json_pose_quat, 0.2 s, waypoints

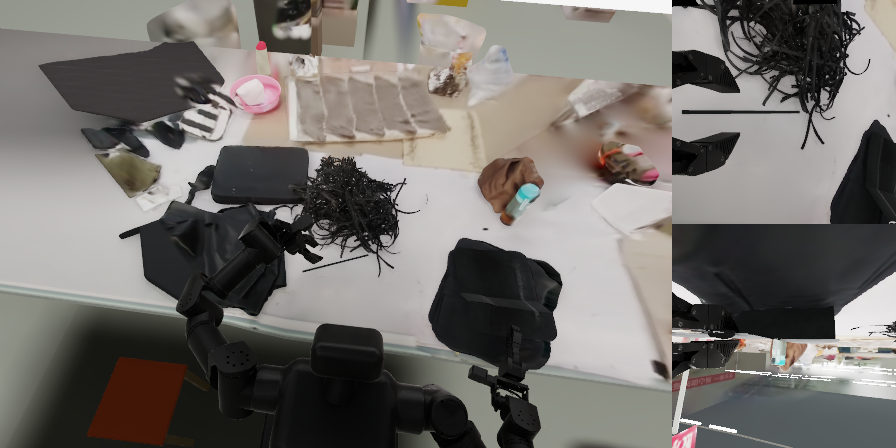R 320 -580 136, 96 -26 -14, 14 0 99, 9. L 540 126 136, 22 -52 -82, -92 -39 0, 55. Camera -130 16 1361, 55 4 -83, 11 -99 3
{"right": {"position": [0.320, -0.580, 0.136], "rotation": [0.528, 0.590, 0.470, 0.390], "gripper": 0.009}, "left": {"position": [0.540, 0.126, 0.136], "rotation": [0.165, 0.795, -0.528, 0.247], "gripper": 0.055}}

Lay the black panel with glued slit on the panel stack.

{"right": {"position": [0.258, -0.579, 0.063], "rotation": [0.509, 0.606, 0.488, 0.369], "gripper": 0.000}, "left": {"rotation": [0.162, 0.797, -0.526, 0.250], "gripper": 0.054}}
